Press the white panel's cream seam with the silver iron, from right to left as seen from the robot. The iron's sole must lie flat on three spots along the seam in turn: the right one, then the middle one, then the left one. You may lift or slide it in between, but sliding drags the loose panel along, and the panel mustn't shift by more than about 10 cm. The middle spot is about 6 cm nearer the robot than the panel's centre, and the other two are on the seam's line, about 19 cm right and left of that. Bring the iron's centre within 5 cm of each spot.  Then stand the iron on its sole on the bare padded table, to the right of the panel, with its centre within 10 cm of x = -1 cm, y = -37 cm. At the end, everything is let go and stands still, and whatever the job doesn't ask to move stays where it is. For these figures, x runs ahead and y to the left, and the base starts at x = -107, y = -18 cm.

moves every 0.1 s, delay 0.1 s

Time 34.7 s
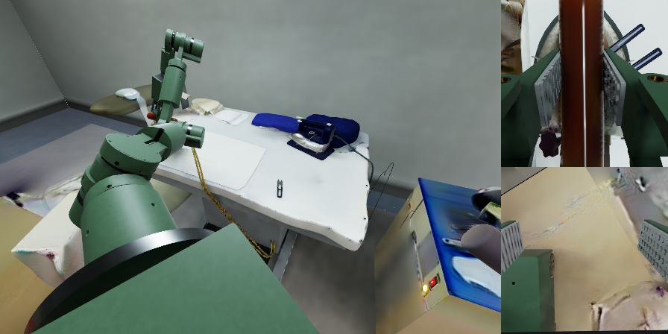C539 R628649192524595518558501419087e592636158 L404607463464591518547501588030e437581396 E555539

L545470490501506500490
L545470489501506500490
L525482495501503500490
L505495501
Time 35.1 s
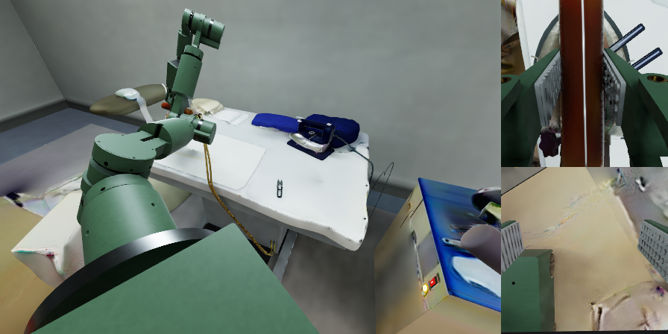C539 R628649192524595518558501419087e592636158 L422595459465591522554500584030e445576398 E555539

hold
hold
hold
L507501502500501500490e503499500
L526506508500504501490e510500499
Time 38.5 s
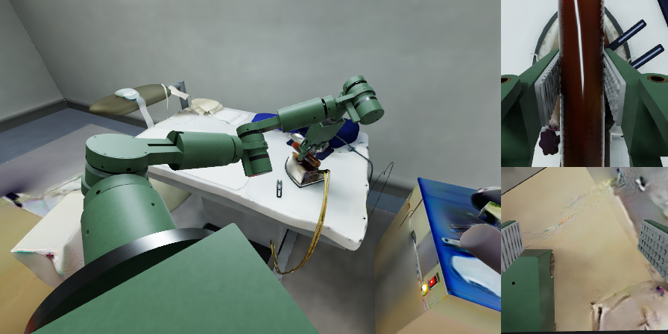C539 R628649192524595518558501419087e592636158 L551628426483591537591500542030e499574376 E555539

L500502500
L500502500e503507495
L500502500e503508495
L501503499
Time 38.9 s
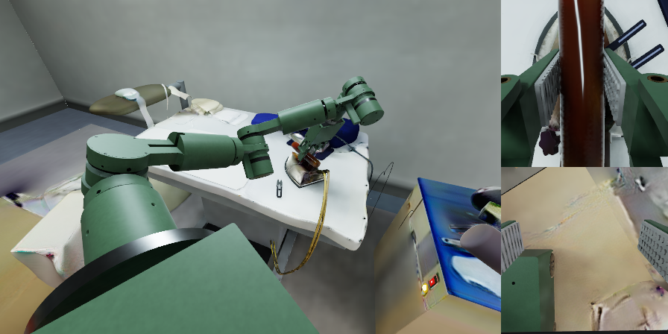C539 R628649192524595518558501419087e592636158 L551628426483591537591500542030e499576376 E555539

L500503500
L500503499
L500503499
L500500500
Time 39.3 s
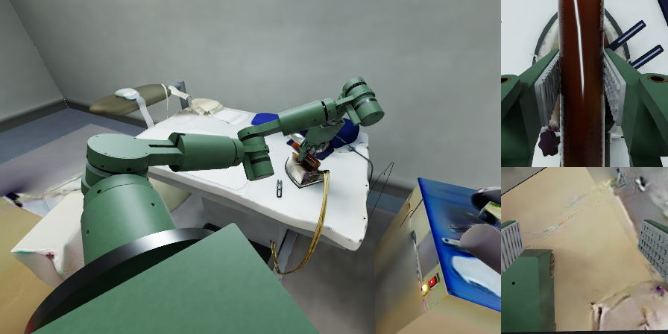C539 R628649192524595518558501419087e592636158 L551629426483591537591500542030e500576375 E555539

hold
hold
hold
L500501500500500500520
L500501500500500500520
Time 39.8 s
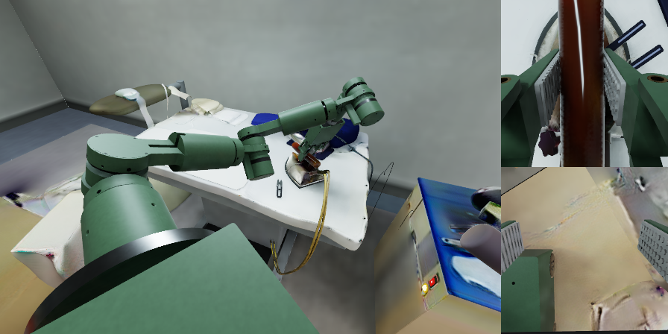C539 R628649192524595518558501419087e592636158 L551629426483591537591500542030e500576375 E555539

L500501500500500500518
L500500500500500500506
hold
hold
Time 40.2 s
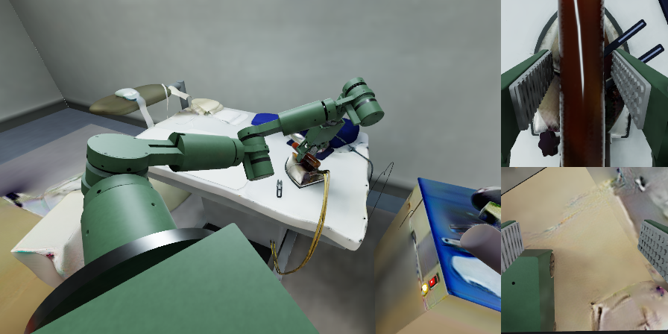C539 R628649192524595518558501419087e592636158 L551629426483591537591500542048e500576375 E555539

hold
L500495500500500500518
L500490500500500500518
L500481500500501500527
L500474500500501500518
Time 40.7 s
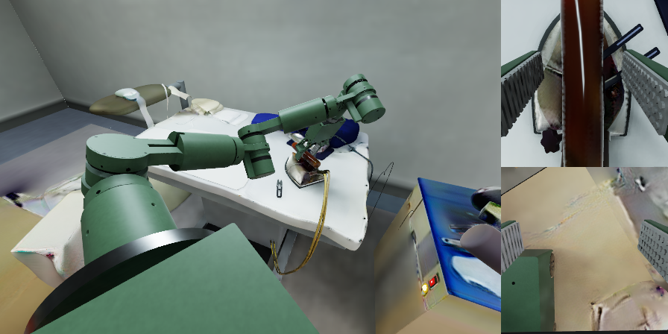C539 R628649192524595518558501419087e592636158 L551625426483591537591500542066e500574375 E555539

L497469496500500500516
L493466492500500500508
L492471491500500500505e503496497
L491476491e503500497
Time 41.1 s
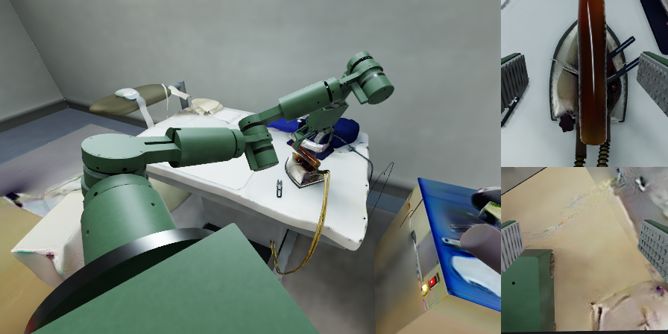C539 R628649192524595518558501419087e592636158 L549612424483591537591500542083e501568375 E555539

L496488494
L500497499
hold
hold
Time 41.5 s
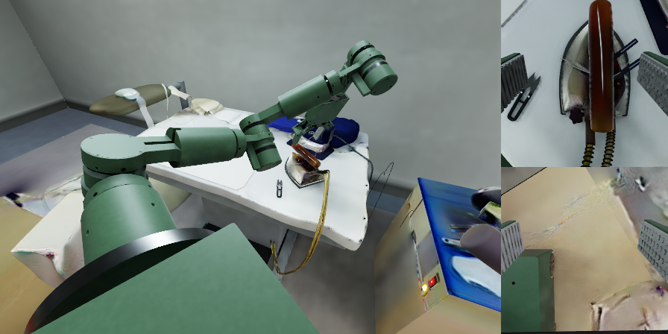C539 R628649192524595518558501419087e592636158 L547608422483591537591500542083e502568374 E555539

hold
hold
hold
hold
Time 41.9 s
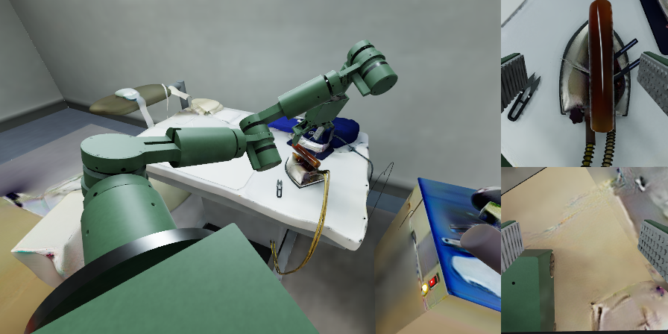C539 R628649192524595518558501419087e592636158 L547608422483591537591500542083e502568374 E555539

hold
hold
hold
hold
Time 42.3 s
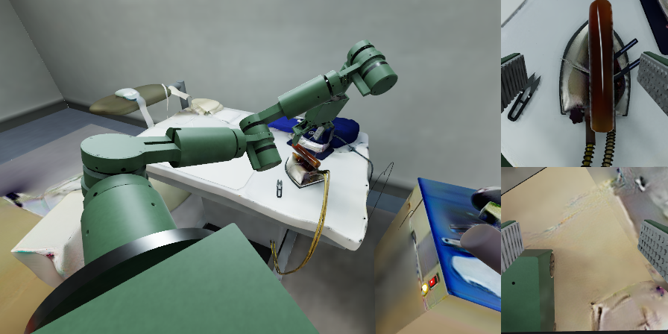C539 R628649192524595518558501419087e592636158 L547608422483591537591500542083e502568374 E555539

hold
hold
hold
hold
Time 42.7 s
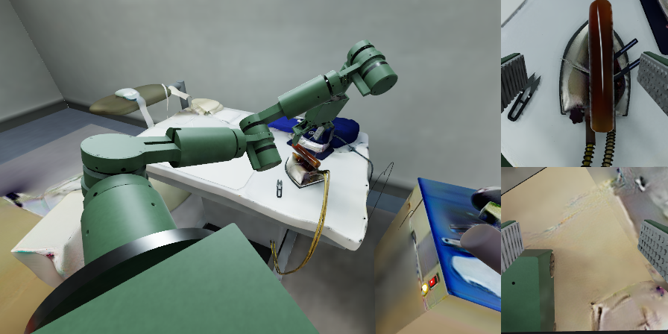C539 R628649192524595518558501419087e592636158 L547608422483591537591500542083e502568374 E555539

done
